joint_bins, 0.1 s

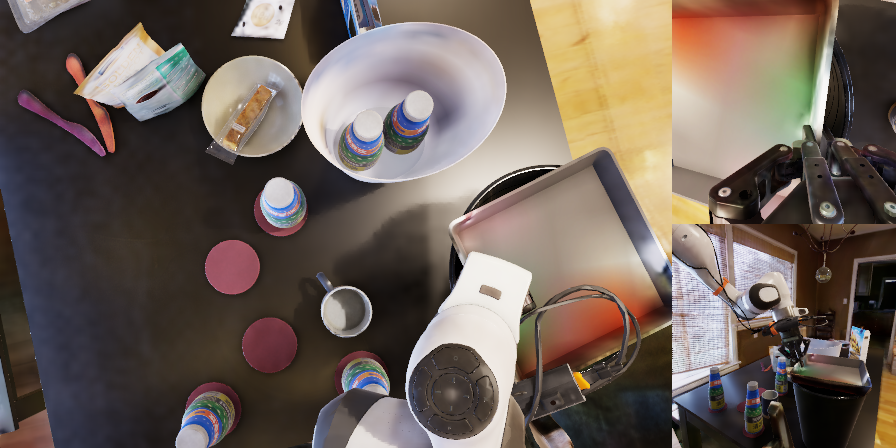R joints -16 -10 -6 -137 -24 140 -30, 478 -237 300, 15 -32 -93, -39 85 -36, 6. Camera 519 -25 1153, 8 -3 -100, -2 -100 3

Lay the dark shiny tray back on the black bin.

128 127 128 126 128 128 129 0
